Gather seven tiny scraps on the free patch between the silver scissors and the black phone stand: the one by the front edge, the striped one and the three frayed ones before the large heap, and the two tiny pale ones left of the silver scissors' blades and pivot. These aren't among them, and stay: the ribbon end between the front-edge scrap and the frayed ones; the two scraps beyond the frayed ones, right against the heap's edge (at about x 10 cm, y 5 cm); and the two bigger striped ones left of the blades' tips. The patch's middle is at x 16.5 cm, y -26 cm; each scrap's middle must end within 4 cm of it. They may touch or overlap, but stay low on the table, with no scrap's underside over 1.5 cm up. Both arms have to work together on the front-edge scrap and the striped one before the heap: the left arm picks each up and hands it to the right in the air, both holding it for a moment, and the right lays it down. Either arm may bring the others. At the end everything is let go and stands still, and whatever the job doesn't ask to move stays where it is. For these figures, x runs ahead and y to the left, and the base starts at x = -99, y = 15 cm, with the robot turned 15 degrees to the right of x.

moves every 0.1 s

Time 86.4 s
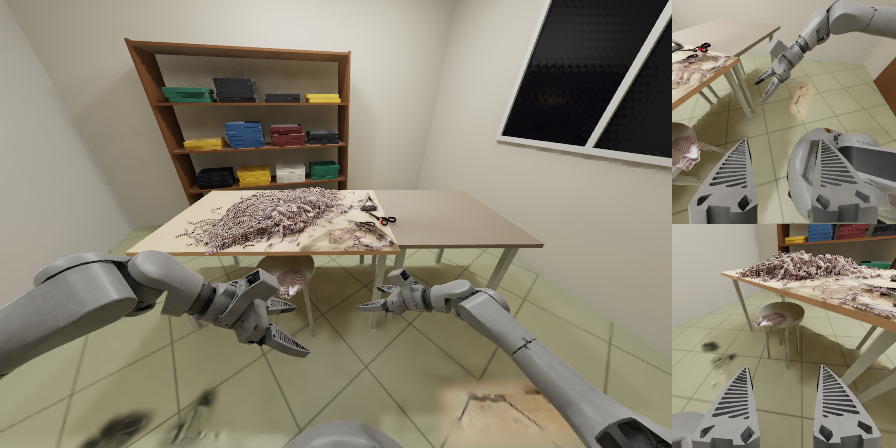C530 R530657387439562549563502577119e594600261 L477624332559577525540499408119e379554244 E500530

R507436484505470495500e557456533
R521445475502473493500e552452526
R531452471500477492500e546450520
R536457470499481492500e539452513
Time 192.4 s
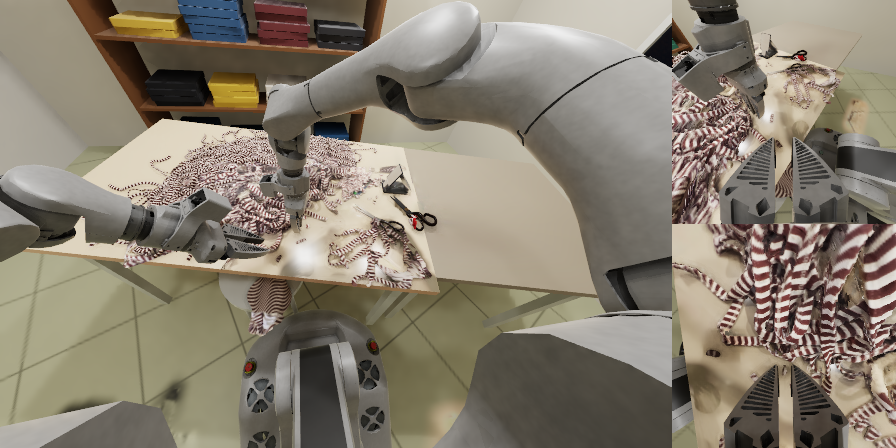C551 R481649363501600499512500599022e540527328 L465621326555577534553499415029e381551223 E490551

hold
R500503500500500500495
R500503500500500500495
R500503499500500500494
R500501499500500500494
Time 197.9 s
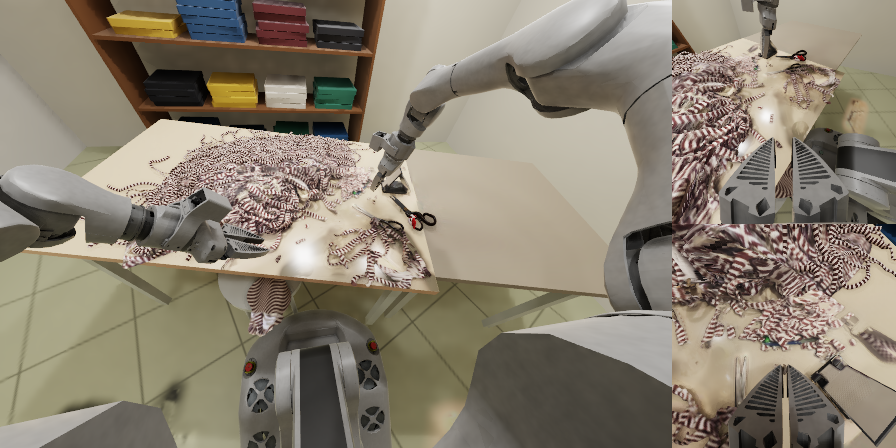C551 R552639411485598513564500577007e584520328 L465621326555577534553499415029e381551223 E490551

R500514499
R500515499
R498515498
R498514498
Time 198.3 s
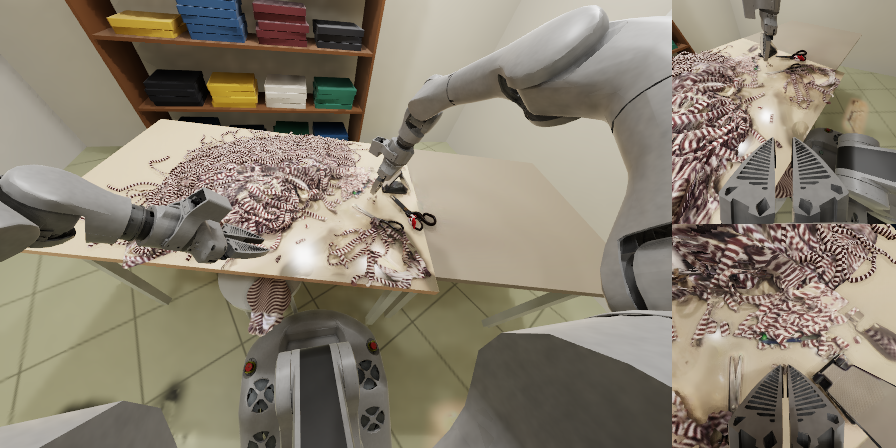C551 R553644411485598513564499577007e584523328 L465621326555577534553499415029e381551223 E490551

R497511499
R496509500
R495507499
R495505498
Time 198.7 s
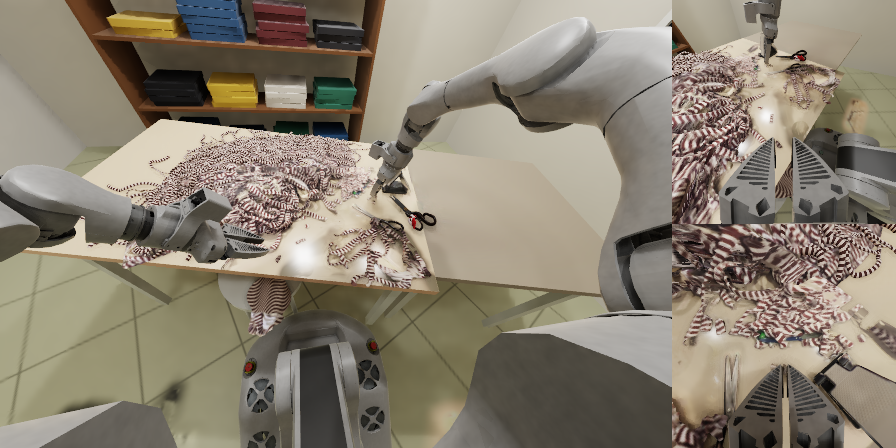C551 R554647411486598513564499577007e583525329 L465621326555577534553499415029e381551223 E490551

R495503499
R494503499
R495503499499500501514
R495502500499500501509
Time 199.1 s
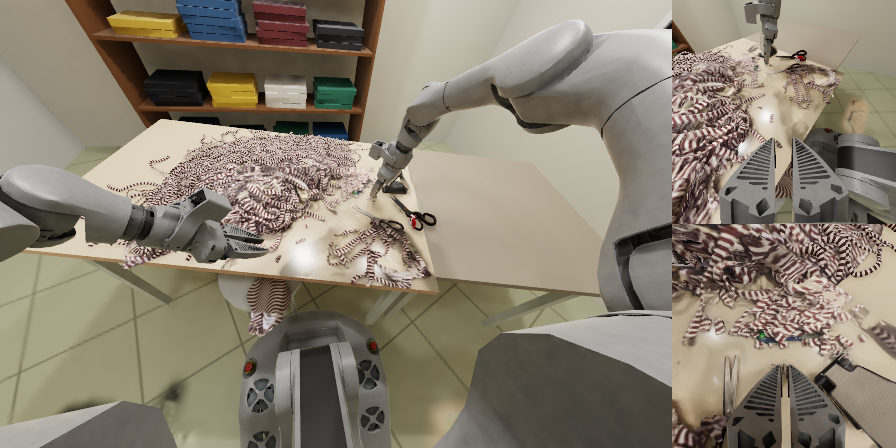C551 R554647411485598513564499577013e583525329 L465621326555577534553499415029e381551223 E490551

R495502499
R496502499
R498501499
hold
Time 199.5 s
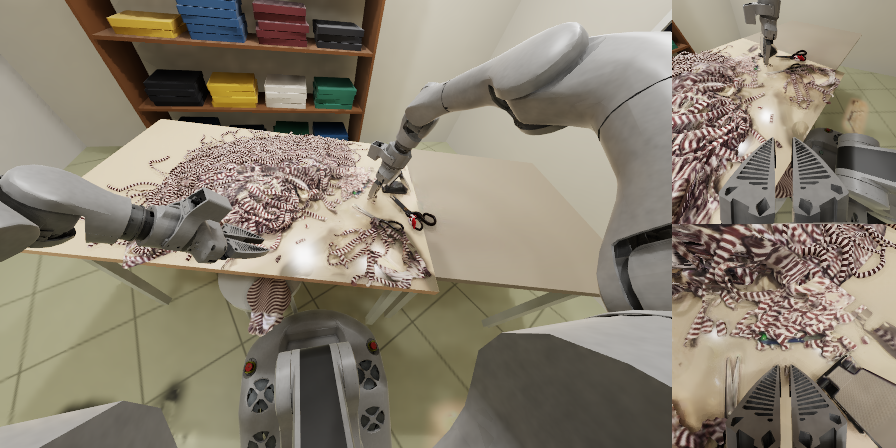C551 R553647411485598513564500577016e583526329 L465621326555577534553499415029e381551223 E490551

R499498499
R499495500
R499489501
R500484501
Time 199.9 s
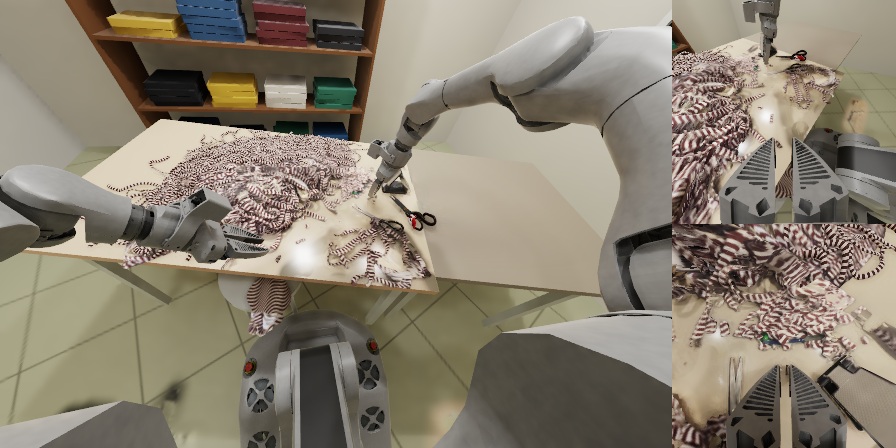C551 R552645411485598512564500577016e583524329 L465621326555577534553499415029e381551223 E490551

R501483501
R502483502
R503489501
R504490501
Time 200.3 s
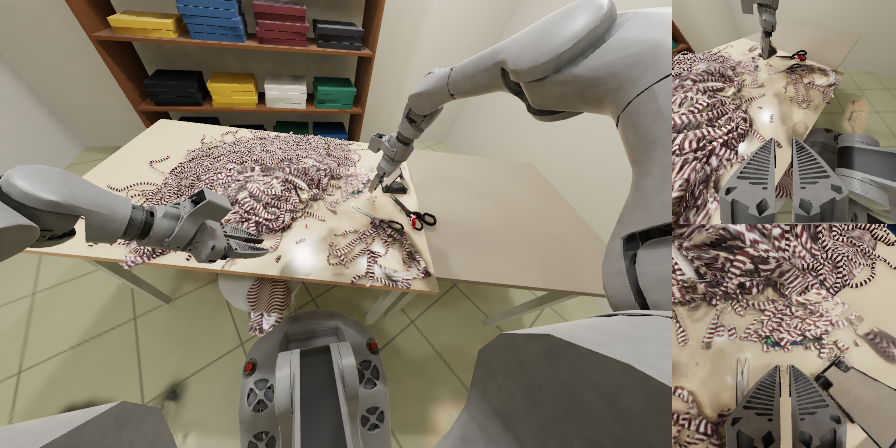C551 R551640411484598512564501577016e583521328 L465621326555577534553499415029e381551223 E490551

R505487501
R505490501500500499515
R505495501500500499515
R506499500500500499508
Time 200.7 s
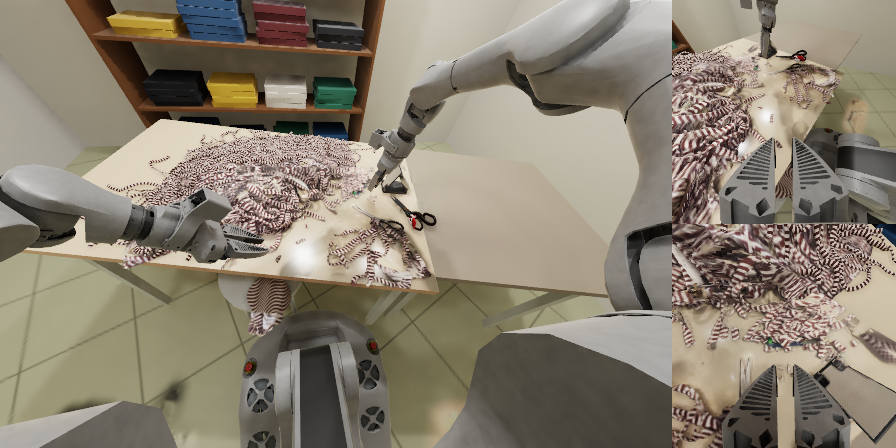C551 R551637411484598512564501577029e584519328 L465621326555577534553499415029e381551223 E490551

R506500501
R506500501
R506500501
R504499501
